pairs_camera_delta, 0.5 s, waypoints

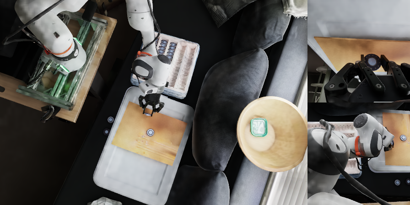R -31 56 1365, -23 75 62, 95 31 -2, 41. Camera 1200, 0 -22 -98

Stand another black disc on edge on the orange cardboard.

position x=+0 y=+3 z=+7 rotation rx=+0.0 ry=-0.3 rz=-0.2 grip=-40
